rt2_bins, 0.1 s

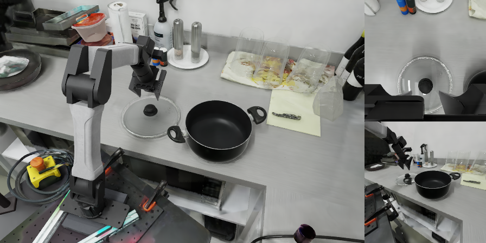R 455 7 112, 43 0 -90, 2 -100 1, 74. Camera -228 -339 787, 65 20 -74, 29 -96 0

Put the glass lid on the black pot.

0 128 128 128 129 128 128 0
